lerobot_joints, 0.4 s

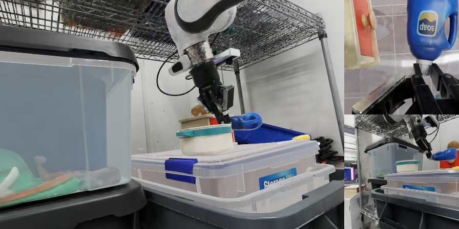R joints 141 -46 -111 -70 -63 84 -70, 706 -67 335, 3 -36 -93, -100 -3 -2, 21. Camera 267 334 291, 87 -47 13, -46 -88 -9
{"j1.pos": 141.0, "j2.pos": -45.8, "j3.pos": -111.0, "j4.pos": -70.4, "j5.pos": -62.9, "j6.pos": 84.1, "j7.pos": -70.1, "grip.pos": 23}

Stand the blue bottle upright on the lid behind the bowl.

{"j1.pos": 117.7, "j2.pos": -39.3, "j3.pos": -98.5, "j4.pos": -94.6, "j5.pos": -59.9, "j6.pos": 106.9, "j7.pos": -55.0, "grip.pos": 0}
